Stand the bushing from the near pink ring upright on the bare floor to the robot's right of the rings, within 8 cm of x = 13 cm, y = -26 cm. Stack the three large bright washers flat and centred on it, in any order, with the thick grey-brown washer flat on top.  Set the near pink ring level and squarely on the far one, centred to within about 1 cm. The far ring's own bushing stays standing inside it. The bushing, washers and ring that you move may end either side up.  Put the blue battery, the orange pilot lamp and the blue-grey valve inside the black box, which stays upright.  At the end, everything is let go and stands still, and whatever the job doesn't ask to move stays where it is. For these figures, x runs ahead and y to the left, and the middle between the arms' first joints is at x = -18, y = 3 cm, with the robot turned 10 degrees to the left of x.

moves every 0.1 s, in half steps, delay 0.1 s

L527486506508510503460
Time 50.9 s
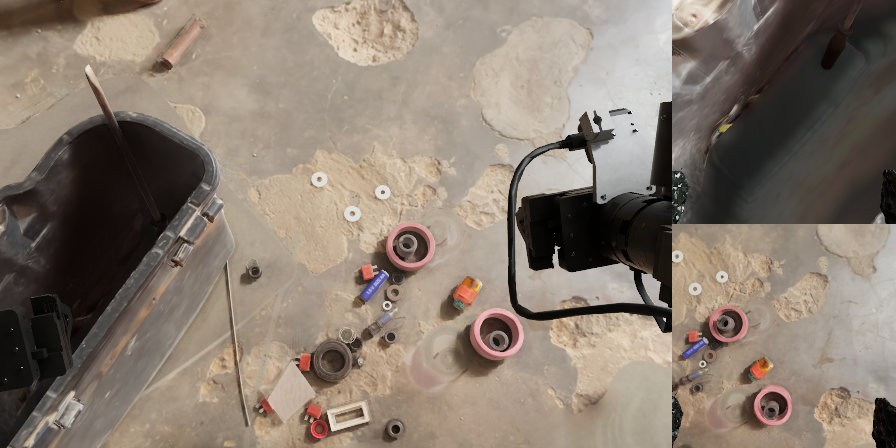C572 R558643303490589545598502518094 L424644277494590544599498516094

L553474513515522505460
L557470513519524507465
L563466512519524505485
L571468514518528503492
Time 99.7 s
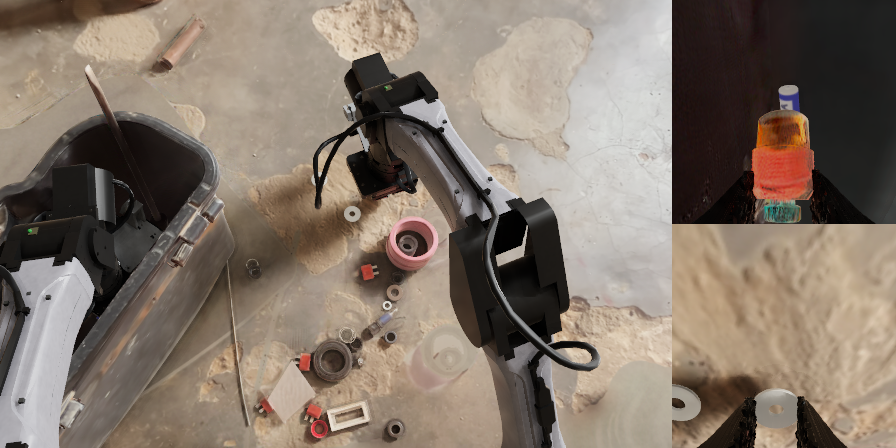C572 R519715337501600498594500535022 L423699296474596504581524446029

R499494504 L507528483488502498490
L504518488492502499490
L503508492
hold
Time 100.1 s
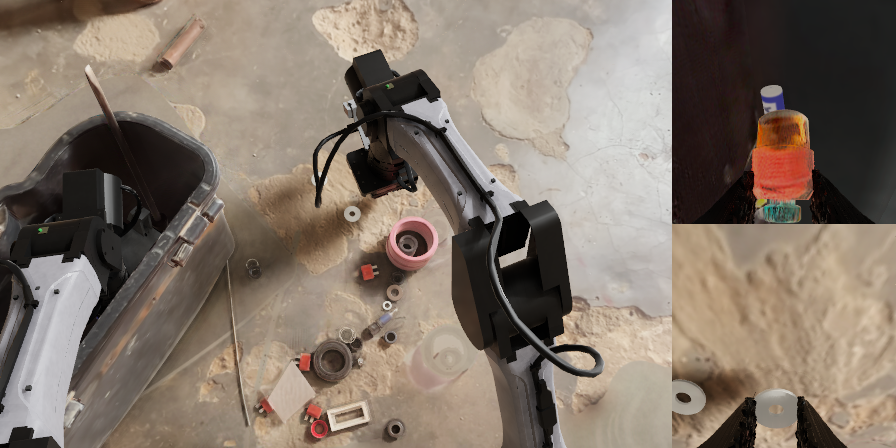C572 R519714337501600499594500535022 L424702294474597500580522444029

hold
hold
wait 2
L500498500500500500514
L500498500500500500511
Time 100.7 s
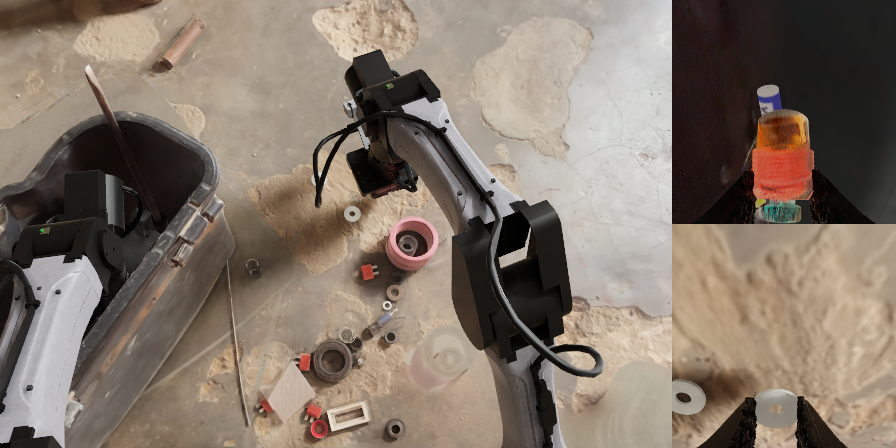C572 R519714337501600499594500535022 L424702294474597500580521444030

L500498500500500500507
hold
hold
hold
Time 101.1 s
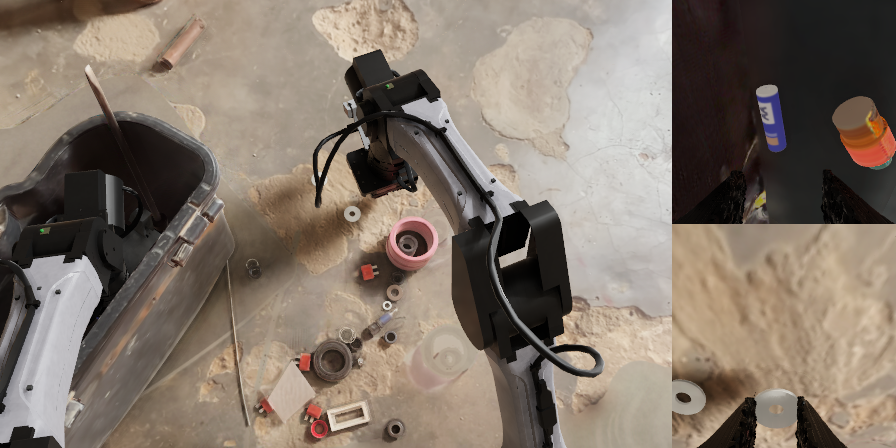C572 R519714337501600499594500535022 L424702294474597500580521444039

hold
R507478497 L496462501504498501500
R513456492 L493426503510498502500
R534438479500506500490 L491390505516496503500
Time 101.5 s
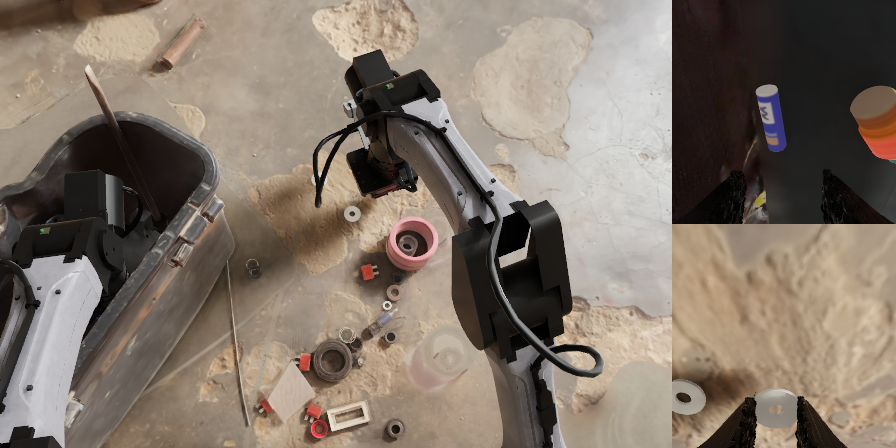C572 R519714337500600499594500535022 L424702294474597500580521444039

R556426469500510500490 L489362506522496504500
R578436456498514500490 L490362498522496504500
R590462442492518499490 L494378489518498503500
R583488438486516498490 L497402483512498502500
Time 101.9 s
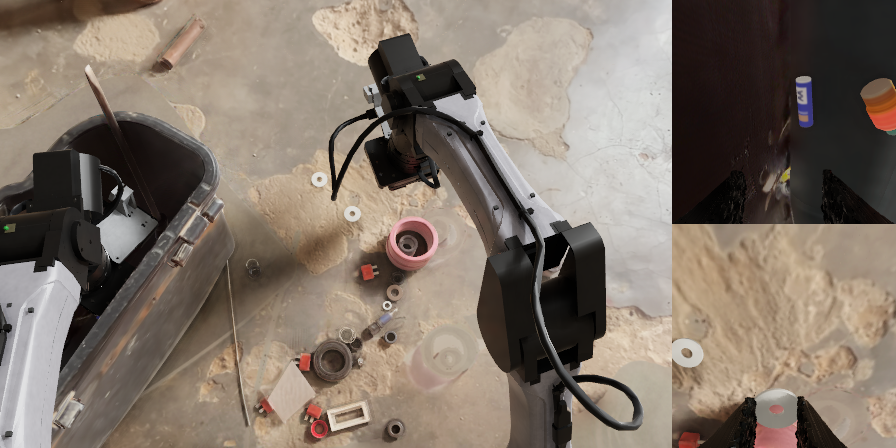C572 R528700335499600505596500529022 L423683297472595512580529447039

R579500438486516498490 L499408482512498502500
R577502440488518498490 L500404486514498500500
R576498441492518499490 L500400486518500501500
R579496448496520499490 L504396487522500502489
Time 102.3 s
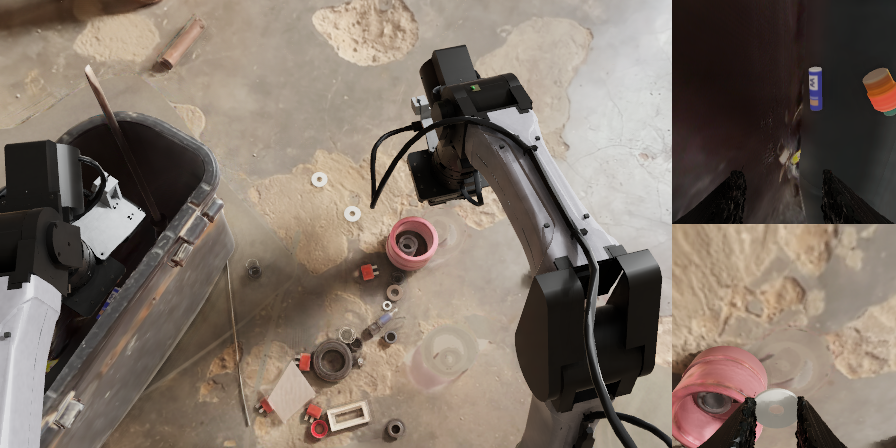C572 R539699328500600501598500520022 L423674296472595515580532448039

R579500452496522499490 L508398485522502502489
R578504456498522500490 L510402485522502502494
R578510458498524500490 L516402486524504502500
R580512456498524500490 L521404485524506502500
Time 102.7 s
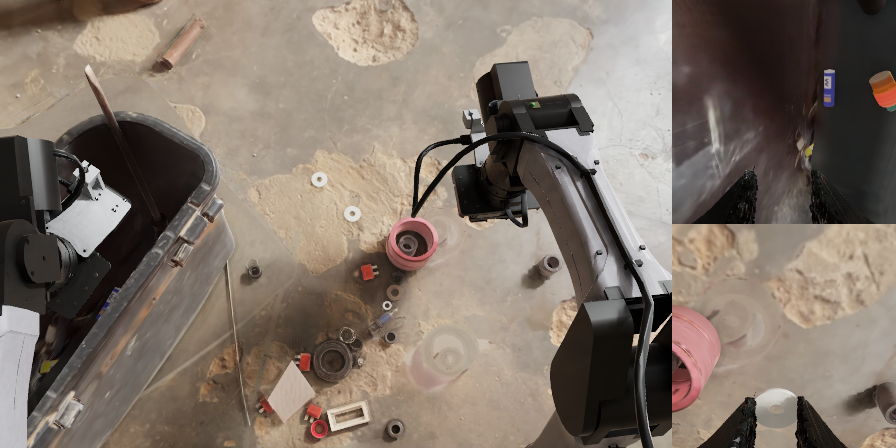C572 R554697319500600500600500506022 L424660296471592526578538451028

R577514460500524500490 L521404485526506500500
R577516460500526500490 L523410485524506500500
R577520460500526500490 L527418486524506500500
R569522463500524500490 L529430486520508499500
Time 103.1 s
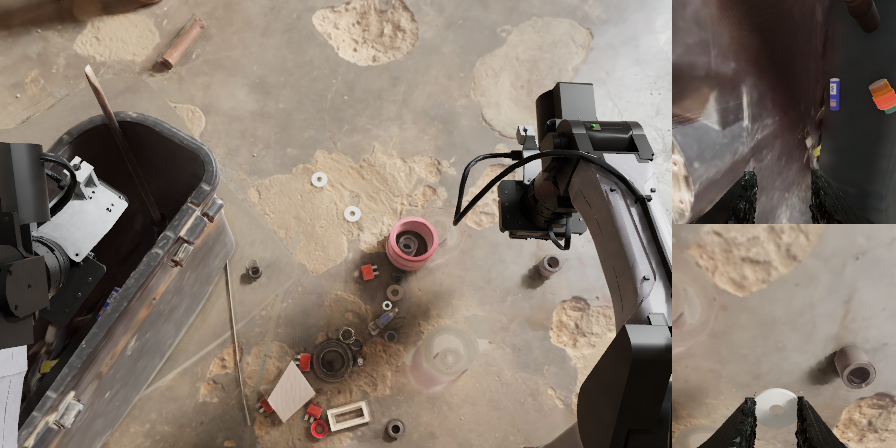C572 R565697314500600500600500493022 L427651295471589534577543452028

R567528464500524500490 L537436486521510497500
R564532466500524500490 L545436483523510496500
R551540476500518502490 L562440482522514491500
R535546485500514500490 L574444480522518489500
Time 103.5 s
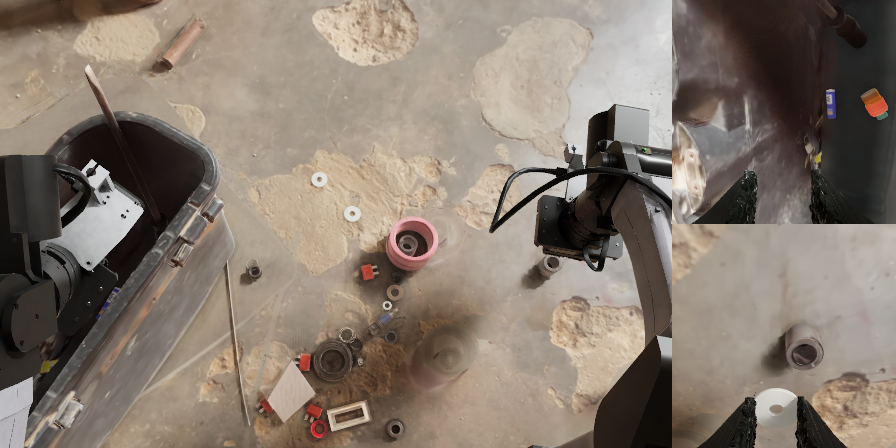C572 R576699308500600500598500478022 L433645293473587541573546449028

R515548496 L584456479518518487500
R504548499 L586466480515516484500
R504544501 L572476481511512484500
R502542498 L559486483509508483500
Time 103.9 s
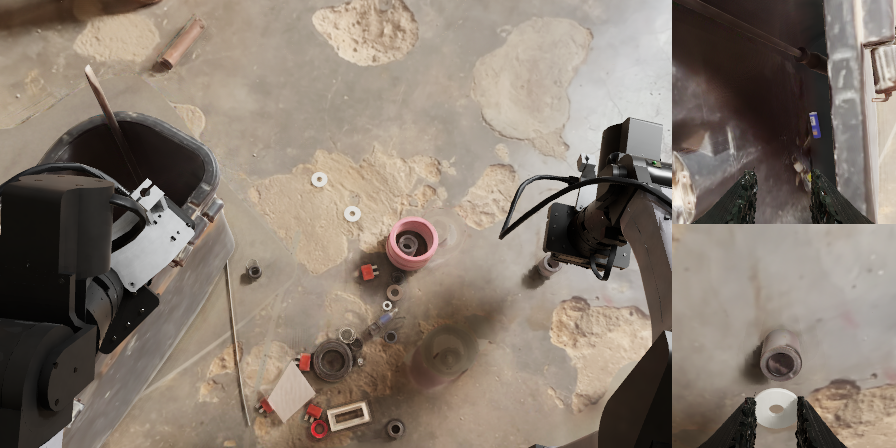C572 R579703307501600501597500475022 L448640291483586549566547441028

R503540496 L549490486507504483500
R501542492493500503490 L545492485507504485500
R502542490491500503490 L538494488507502485500
R500542488489500504490 L532494489504500487500
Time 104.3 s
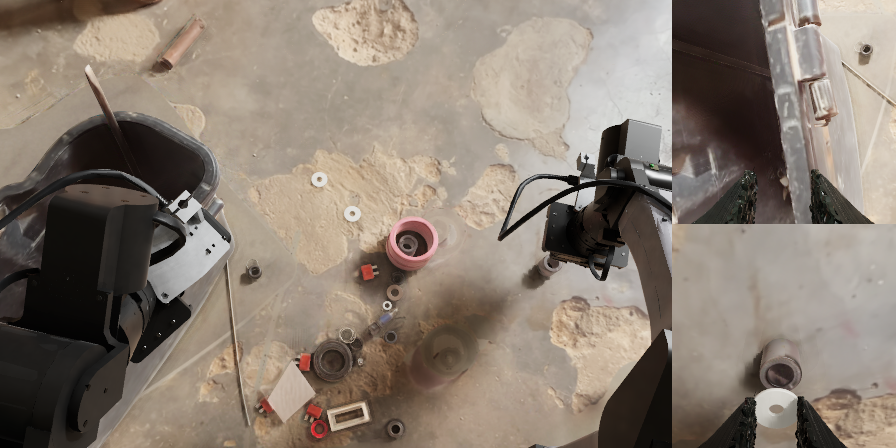C572 R579704308501600503597500475022 L454641290487586549564545438028

R500542488489500504490 L528490490506500487500
R500542486489500504490 L526488492506500487500
R500540486491500503490 L519488493506498489500
R500544488491500503490 L513488494506496489500
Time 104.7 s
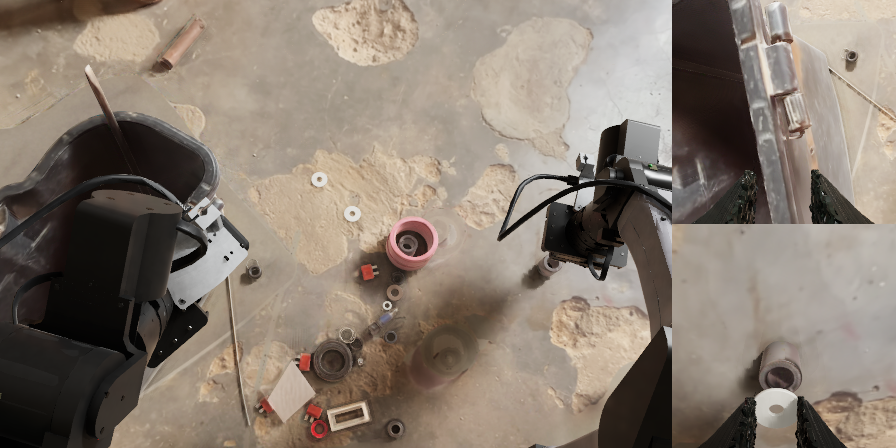C572 R580704309501600503597500475022 L458642289490586549563544436028

R500548486489500504490 L507488495506496489500
R500548488489500504490 L505488495506496489500
R500550488489500504490 L505488495506496491500
R500546486489500504490 L505488497506496491500
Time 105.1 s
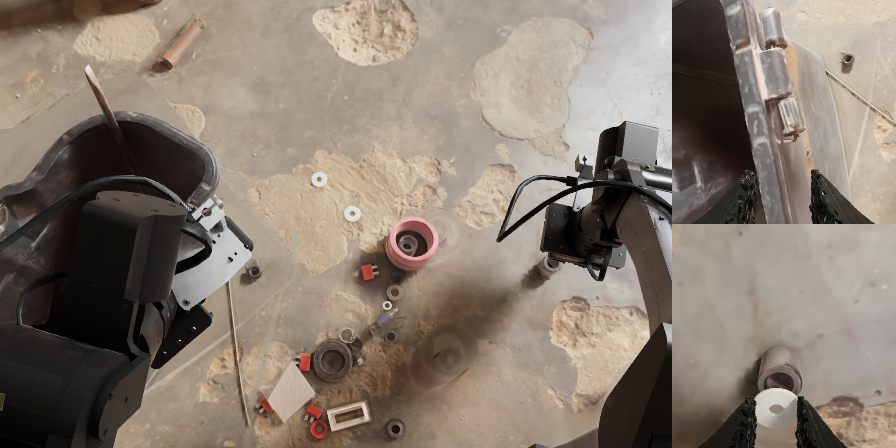C572 R580706309501600503597499475022 L459642289491587549563543436028

R498542486491500505490 L503488496507496493500
R498540486491500505490 L502490498505496495500
R499540484489500504490 L502494500505498497500
R498538486489500504490 L501498504
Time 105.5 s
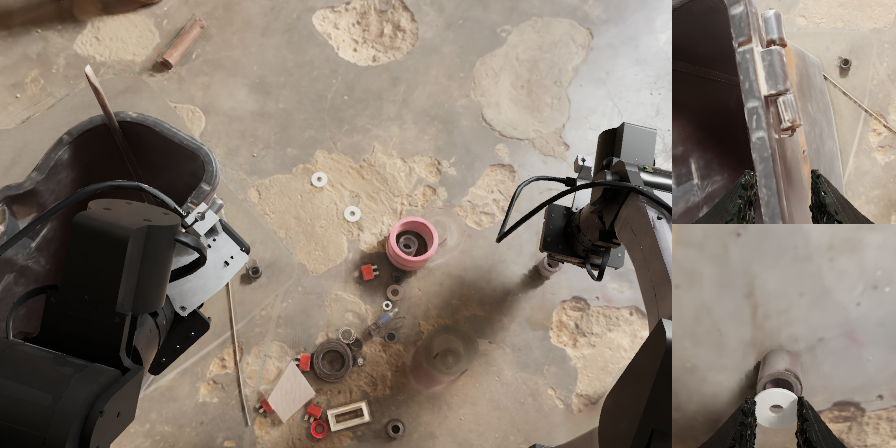C572 R580707309501600503597499475022 L459640288493586551566542438028

R498532486491500503490 L501498506
R497518491 L501498506
R498506498 L501496506
L501498504
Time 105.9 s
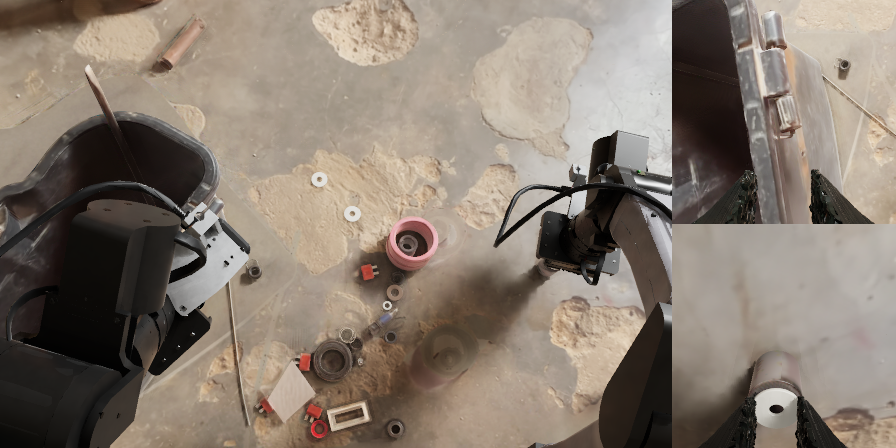C572 R580711307500600499597499474022 L459640288493586551566542438028

hold
hold
hold
hold
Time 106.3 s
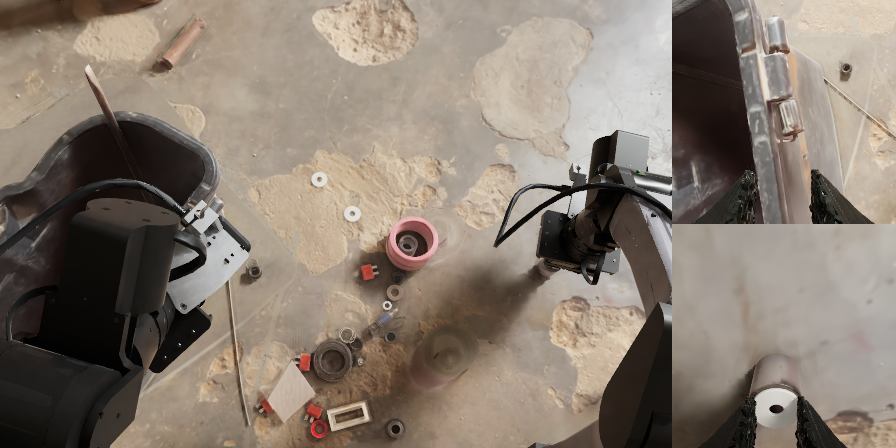C572 R580711308501600500597499475022 L459640288493585552566543438028

hold
R500500498498500500518
R500500500500500502518
R498500500500500502514
hold
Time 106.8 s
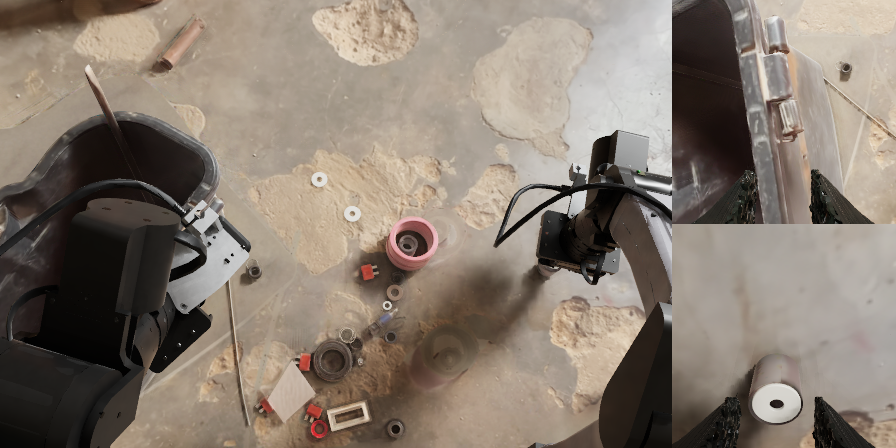C572 R580711307501600500597499475038 L459640288493585552566542438028

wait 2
R496476499
R494452501500498500500
R474438508500490500500
R455430515502482498500
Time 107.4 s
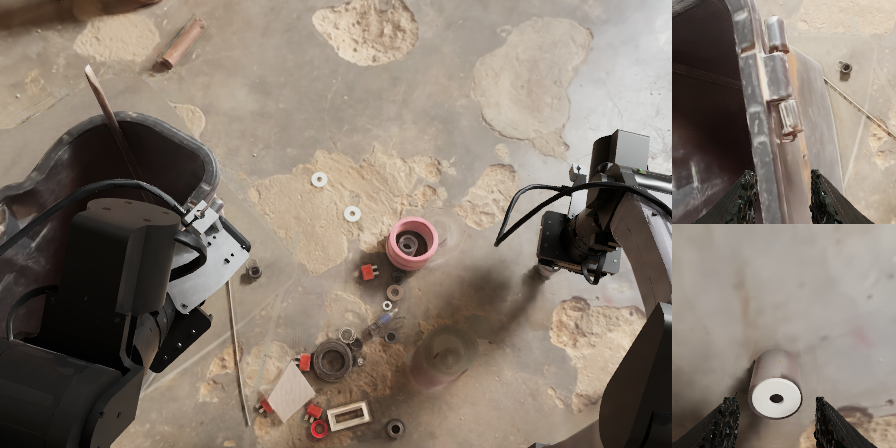C572 R580710307500600499597499475039 L459640288493585552566542438028

R430436517502474498500
R412442516502468498500
R412444518502468498500
R414448520504470499500
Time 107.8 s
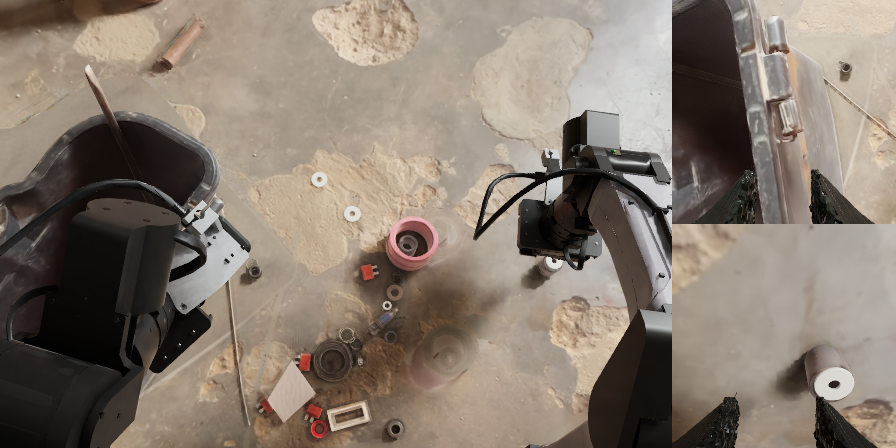C572 R570705311500600498599500487039 L459640288493585552566542438028

R414454520504470501500
R414464518502470500500
R412474518500472500500
R412482518498472500500
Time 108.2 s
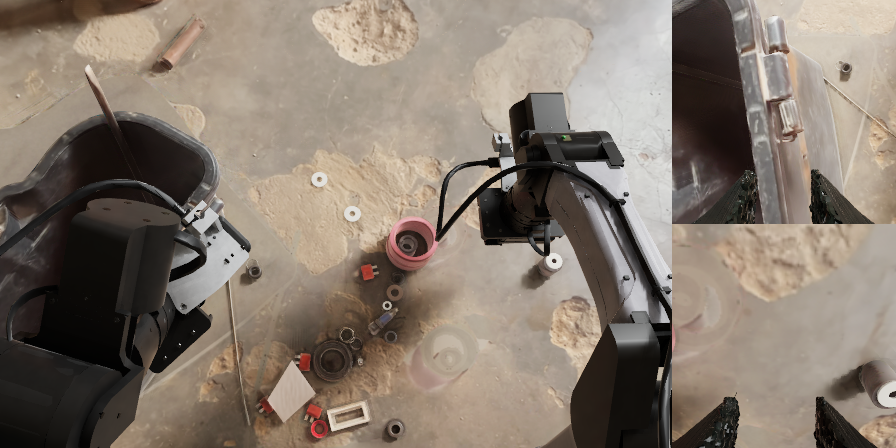C572 R557700315500600501600500504039 L459640288493585552566542438028

R414488516496472499500
R412490516496474499500
R412490518498474500500
R412492516498474500500
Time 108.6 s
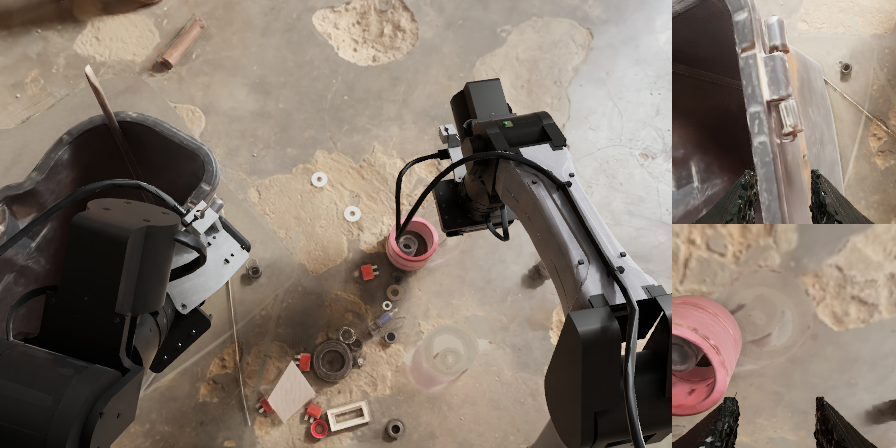C572 R543700319500600501598500519039 L459640288493585552566542438028

R412496516498476498500
R410498516498476498500
R415500515498478498500
R415504515498480500500
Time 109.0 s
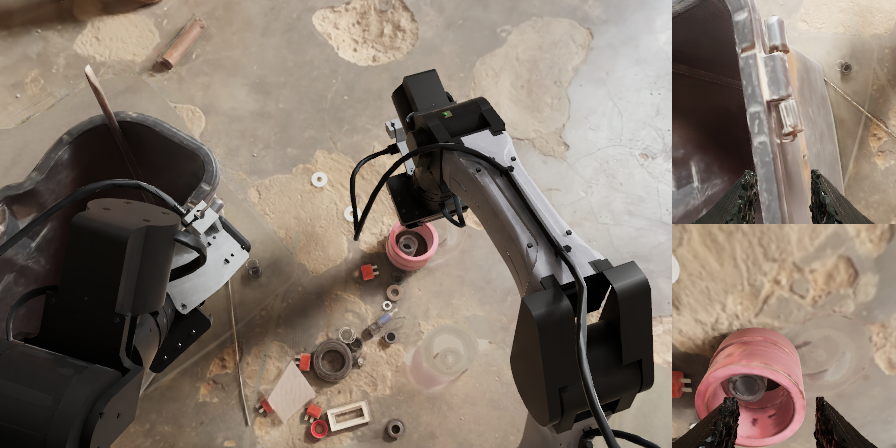C572 R527702323500600501594500533039 L459640288493585552566542438028

R416508517498480500500
R423510514498482500500
R427520512498484498500
R434524509498486498500
